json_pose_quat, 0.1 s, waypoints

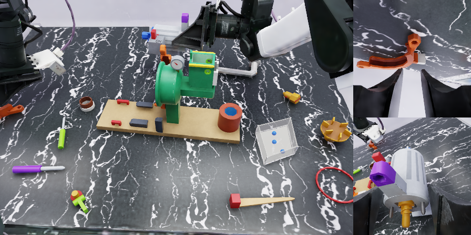R 513 25 113, 16 99 1, 93 -15 -34, 74. L 330 442 52, -18 19 -96, -76 -65 1, 29. Camera -104 -8 483, 67 5 -74, 6 -100 -2
{"right": {"position": [0.513, 0.025, 0.113], "rotation": [0.545, -0.608, -0.357, -0.453], "gripper": 0.074}, "left": {"position": [0.330, 0.442, 0.052], "rotation": [0.051, -0.899, 0.416, 0.124], "gripper": 0.029}}

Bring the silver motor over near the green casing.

{"right": {"position": [0.512, 0.009, 0.111], "rotation": [0.544, -0.611, -0.358, -0.451], "gripper": 0.076}, "left": {"position": [0.328, 0.449, 0.030], "rotation": [0.051, -0.898, 0.419, 0.121], "gripper": 0.030}}
